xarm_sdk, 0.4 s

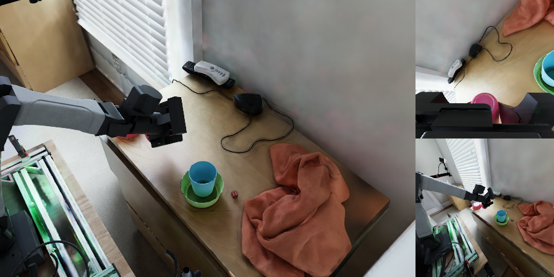R 506 64 108, 78 14 -62, -30 -78 -55, 60. Camera 236 -585 881, 34 55 -76, 85 -53 0
arm.set_servo_cartesian([506.3, 63.6, 107.7, -138.1, -34.2, -47.6])
arm.set_gripper_position(683)

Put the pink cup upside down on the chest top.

arm.set_servo_cartesian([491.1, 25.0, 131.8, -140.6, -68.7, -38.4])
arm.set_gripper_position(214)
